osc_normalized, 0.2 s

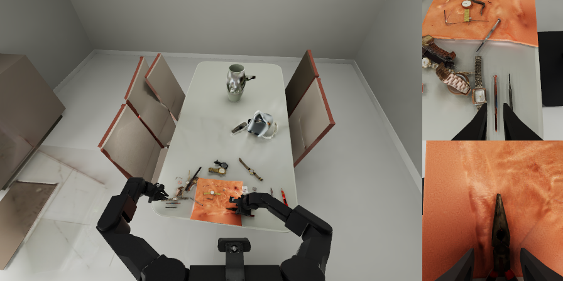R 405 -67 22, 7 47 -88, 99 -14 0, 44. L 455 340 83, -1 -73 -68, -100 3 -1, 16. Camera -53 43 1200, 64 3 -77, 1 -100 -3

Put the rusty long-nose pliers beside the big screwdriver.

[0.010, -0.002, -0.025, 0.000, 0.000, 0.000, 0.13, 0.000, 0.000, 0.000, 0.000, 0.000, 0.000, 0.67]
